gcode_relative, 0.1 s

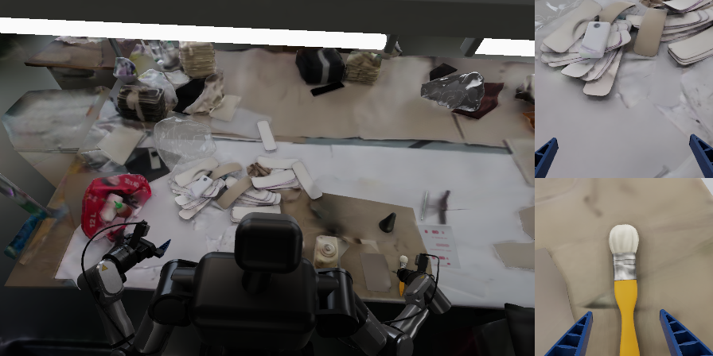R 222 -640 59, 51 -14 -85, -28 -96 -1, 54. L 248 416 259, 77 -30 -57, -37 -93 -1, 101. Camera -192 -34 1362, 56 2 -83, 6 -100 1

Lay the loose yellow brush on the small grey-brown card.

T1 G91 G1 X0.7 Y0.0 Z-0.3 A0.0 B0.0 C0.0 S54.3
